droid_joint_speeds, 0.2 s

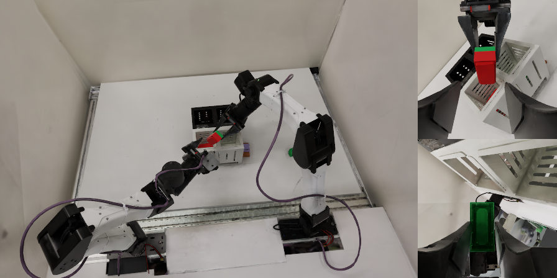R joints 23 117 107 -70 -41 62, 321 -22 192, -14 66 -74, -61 -65 -46, 31. L joints -56 64 25 37 -13 30, 253 31 217, 73 -68 -2, -60 -62 -51, 62. Camera -184 49 966, 53 -3 -85, -10 -100 -2

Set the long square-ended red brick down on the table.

[-0.01, 0.00, -0.04, 0.03, -0.01, 0.00, 0.76, 0.00, 0.00, 0.00, 0.00, 0.00, 0.00, 0.27]
